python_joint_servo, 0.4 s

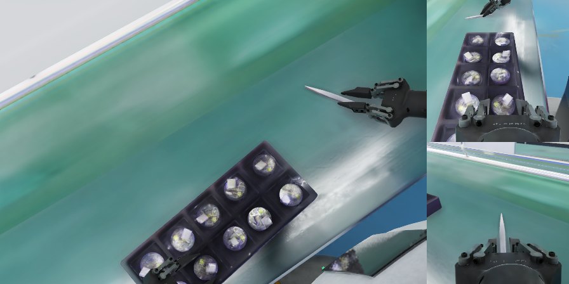R joints 31 10 -130 108 59 34 10, 350 -283 9, 68 51 -52, 59 -81 0, 21. L joints 57 -6 22 -122 -30 1 26, 224 125 33, 10 -74 -67, -99 -14 0, 46. Camera 136 163 967, 28 -18 -94, -54 -84 0
right.servo_j([0.533, 0.173, -2.277, 1.878, 1.038, 0.601, 0.172])
right.gripper.move(0.021)
left.servo_j([0.991, -0.108, 0.392, -2.129, -0.527, 0.010, 0.461])
left.gripper.move(0.046)

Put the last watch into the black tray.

right.servo_j([0.676, -0.151, -2.213, 1.967, 0.929, 0.369, -0.044])
right.gripper.move(0.022)
left.servo_j([0.983, 0.095, 0.374, -2.198, -0.651, -0.091, 0.471])
left.gripper.move(0.061)
